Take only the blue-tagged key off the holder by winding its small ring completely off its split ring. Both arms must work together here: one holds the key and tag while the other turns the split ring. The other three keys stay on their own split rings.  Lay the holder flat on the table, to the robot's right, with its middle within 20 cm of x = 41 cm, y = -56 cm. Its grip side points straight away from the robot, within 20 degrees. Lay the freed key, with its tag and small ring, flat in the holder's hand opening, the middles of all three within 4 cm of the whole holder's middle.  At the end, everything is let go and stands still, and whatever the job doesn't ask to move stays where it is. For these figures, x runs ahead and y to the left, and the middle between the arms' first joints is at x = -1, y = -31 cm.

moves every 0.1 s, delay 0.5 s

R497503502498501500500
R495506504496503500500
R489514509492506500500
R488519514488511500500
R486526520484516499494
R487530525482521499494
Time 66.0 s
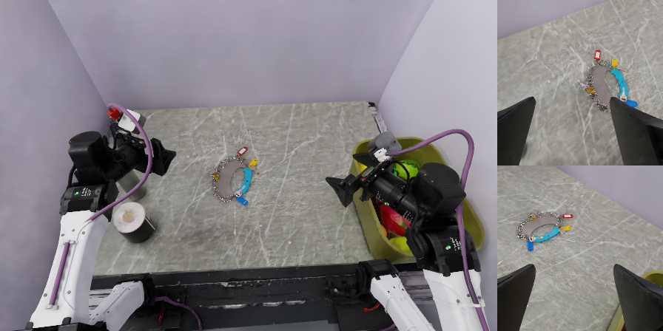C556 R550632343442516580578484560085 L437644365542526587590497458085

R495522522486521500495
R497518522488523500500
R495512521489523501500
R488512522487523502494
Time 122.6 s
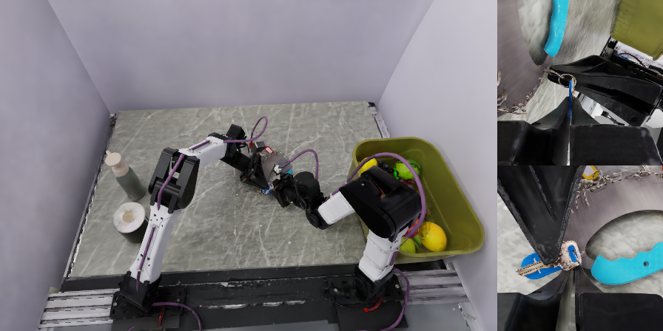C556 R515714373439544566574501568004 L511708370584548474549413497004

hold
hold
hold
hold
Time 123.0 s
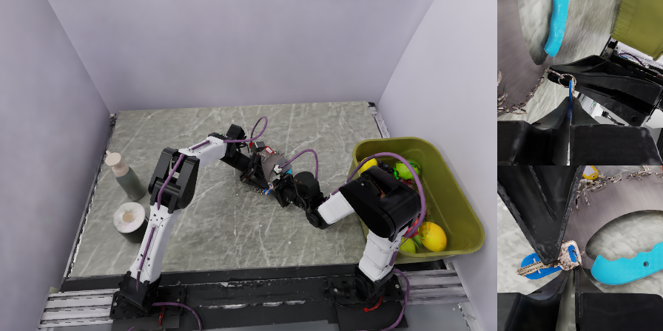C556 R515714373439544566574501568004 L511708370584548474549413498004

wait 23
R500499500501501502497 L498500500500499500497
R500499500503500503497 L497500500
R500499500504501504497 L496500500500498500497
R501499499505500504497 L497497501500497500497
R501499497504500504497 L499495501
R501498498505500505497 L499493502502497500497
R500497498505500505497 L498493503503497500497
R500497498505500506497 L497493503503497501497
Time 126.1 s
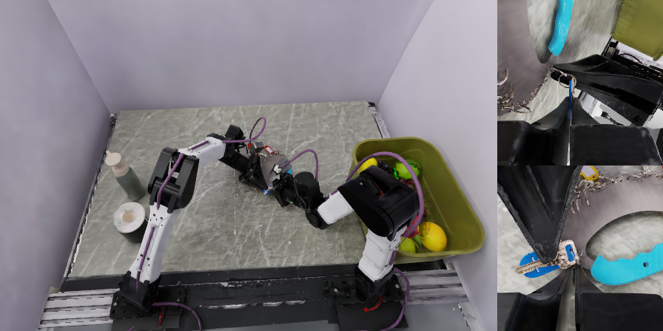C556 R514714374438542567574500568004 L509710370584548474549413499004

R501496498505500506497 L498493504503497501497
R501496498506500506497 L498493504503497501497
R501495498506500507497 L498494503503496501497
R501495498506501507497 L498494503503496502497
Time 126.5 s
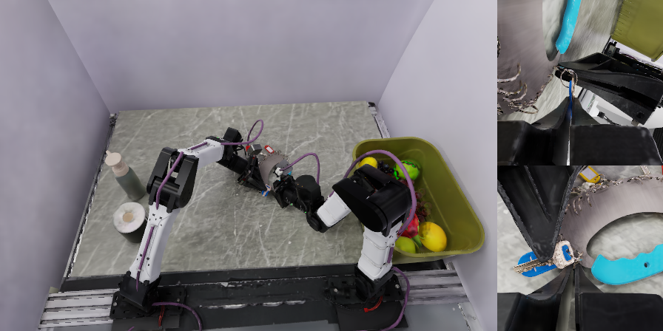C556 R514714374437537568573500568004 L509711370585546475548412501004

R502494498504501506497 L498493504503497502497
R502494499503501505497 L499493505502497502497
R503494499501501504497 L499492505502498502497
R503494499501501503497 L499493505503498502497
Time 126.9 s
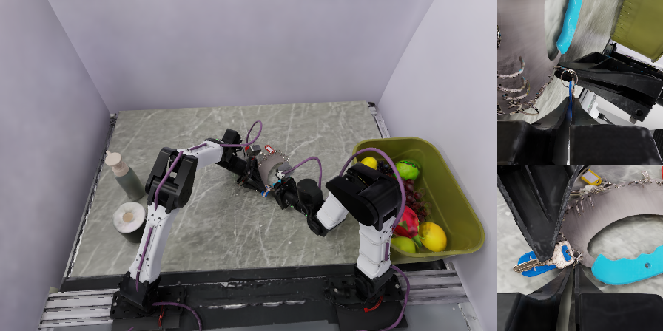C556 R514714374435531570573499568004 L509711369586545476547412502004

R503495498500501503497 L499493505503498502497
R503496498 L499494505503498502497
R503498498 L499496504503498502497
R502501498 L499499504503498502497
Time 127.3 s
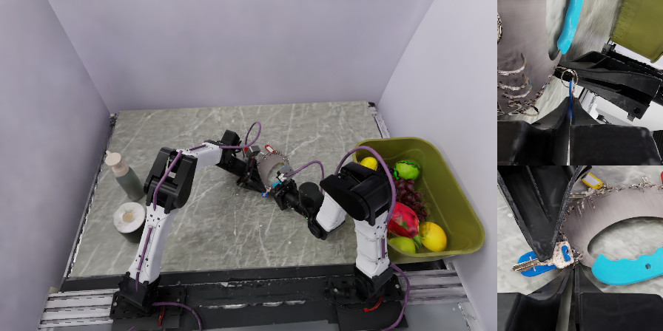C556 R513714374434527570573499569004 L509711369586545477547412503004

R502503498 L499501504502499502497
R503504498 L499502504
R503504498 L499502504
R503504498 L499502504
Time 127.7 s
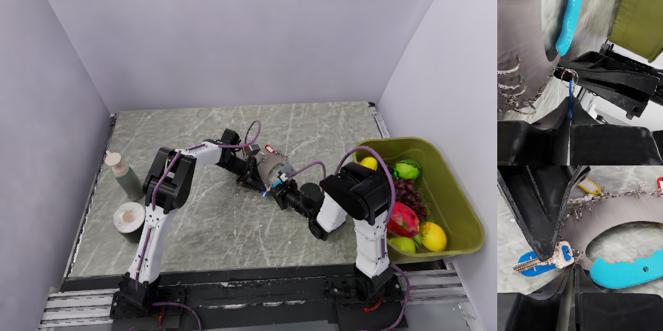C556 R513712374434524571573500568003 L509709369586545478547412503004

R502504499 L499502504
R502504499 L499502504
R502504499 L499502504
R501504499 L498502504
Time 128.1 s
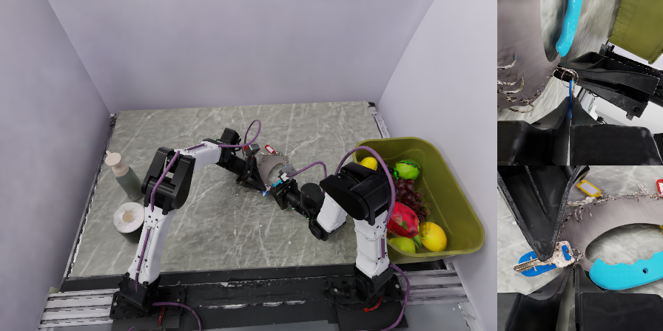C556 R513712373434523571573501568003 L509709369586546478548412502004

R501504499 L498502503
R501504498 L498503502
R500503499 L498502501
R500503499 L498502500
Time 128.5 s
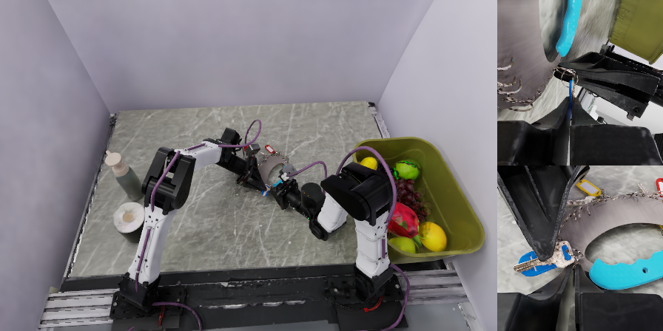C556 R514712374434524571573501568003 L509709369586546478548412502004

R500503499 L498501500
R500502499 L499501500
R500502499
R500502499
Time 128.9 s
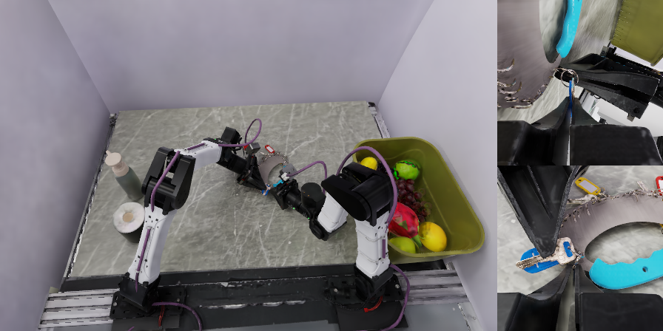C556 R514712373434525571573501568003 L509709370585548479549413500004

R500502499
R500502499
R500502499
R500502499
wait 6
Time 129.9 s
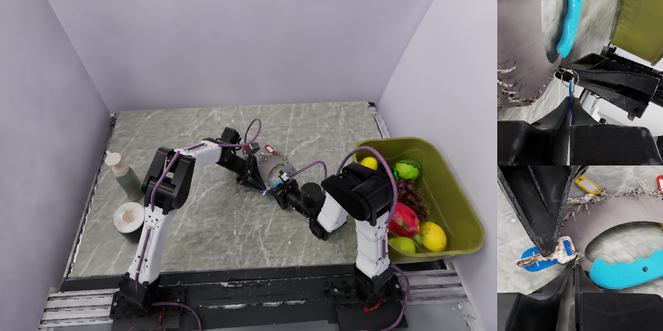C556 R514712373434525571573501568003 L509710370586547479548413501004

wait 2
R501501500500498500497 L500501499501503499497
R501501500500495500497 L500501498502506499497
R501501500500492500497 L500502497503508498497
R501500500500489500497 L500502494503510497497
R500500500500488500497 L499502491503511497497
R499500501500487500497 L499503490503512497497
R498500501500487500497 L499502490503512497497
